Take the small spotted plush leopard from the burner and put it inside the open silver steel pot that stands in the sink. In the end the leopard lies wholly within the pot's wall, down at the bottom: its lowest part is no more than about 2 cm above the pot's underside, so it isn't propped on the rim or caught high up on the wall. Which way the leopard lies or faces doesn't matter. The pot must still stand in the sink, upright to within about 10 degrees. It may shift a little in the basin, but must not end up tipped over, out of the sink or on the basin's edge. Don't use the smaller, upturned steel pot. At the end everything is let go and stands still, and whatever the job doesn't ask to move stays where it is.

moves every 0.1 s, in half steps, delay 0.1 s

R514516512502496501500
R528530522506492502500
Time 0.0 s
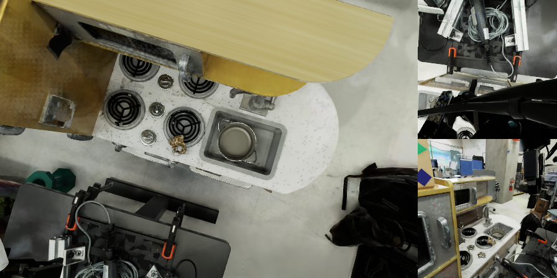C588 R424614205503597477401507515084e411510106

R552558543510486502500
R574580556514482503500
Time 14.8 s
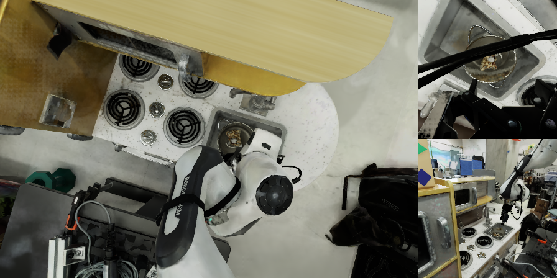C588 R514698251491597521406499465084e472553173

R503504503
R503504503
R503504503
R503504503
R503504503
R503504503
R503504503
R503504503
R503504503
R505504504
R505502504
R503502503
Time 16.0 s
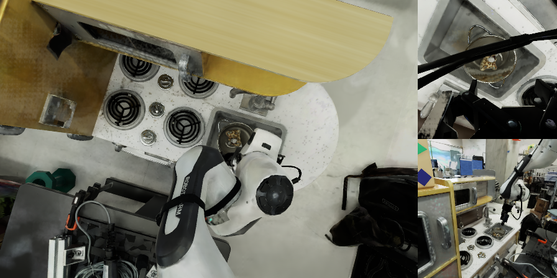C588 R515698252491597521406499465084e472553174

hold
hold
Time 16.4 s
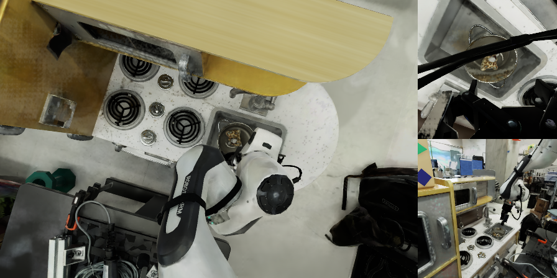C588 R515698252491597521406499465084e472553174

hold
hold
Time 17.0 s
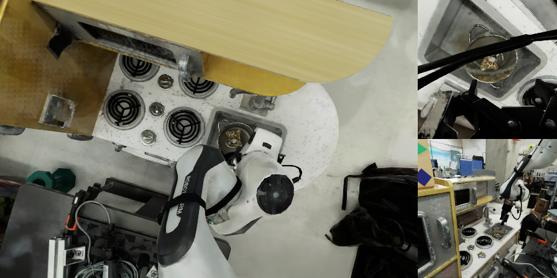C588 R515698252491597521406499465084e472553174

hold
hold
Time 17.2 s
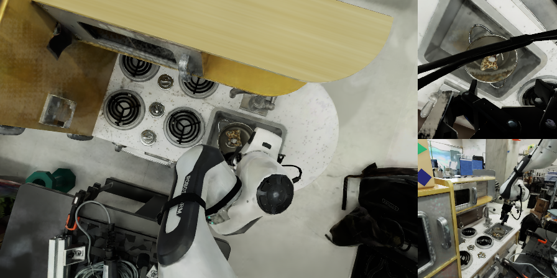C588 R515698252491597521406499465084e472553174

hold
hold
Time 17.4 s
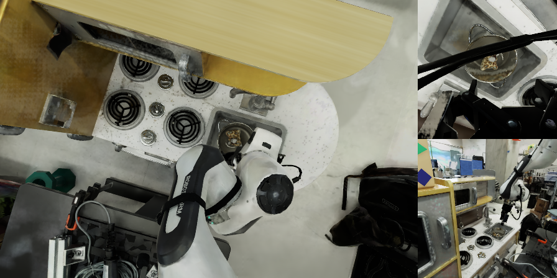C588 R515698252491597521406499465084e472553174

done
